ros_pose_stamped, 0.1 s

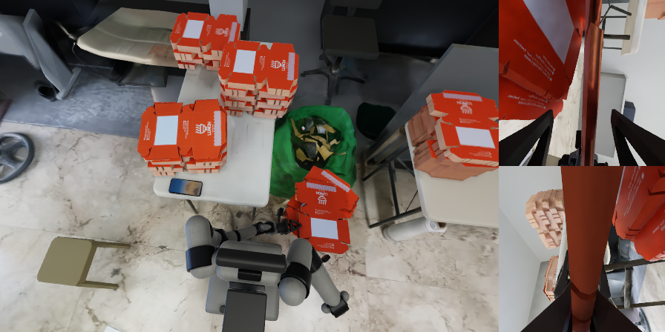R 156 -315 -150, 96 28 3, -3 23 -97, 9. L 246 -258 -145, 23 -93 -28, 7 -27 96, 56. Camera -35 14 1244, 41 2 -91, 10 -99 2
right_pose: {position: {x: 0.1556, y: -0.3151, z: -0.1504}, orientation: {x: -0.504, y: 0.479, z: -0.363, w: 0.621}}
right_gripper: {position: 0.0095}
left_pose: {position: {x: 0.2463, y: -0.2583, z: -0.1447}, orientation: {x: 0.793, y: 0.098, z: 0.069, w: 0.598}}
left_gripper: {position: 0.0557}

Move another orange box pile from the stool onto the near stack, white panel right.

right_pose: {position: {x: 0.1559, y: -0.3152, z: -0.1503}, orientation: {x: -0.504, y: 0.478, z: -0.363, w: 0.621}}
right_gripper: {position: 0.0000}
left_pose: {position: {x: 0.2462, y: -0.2715, z: -0.1475}, orientation: {x: 0.793, y: 0.098, z: 0.065, w: 0.597}}
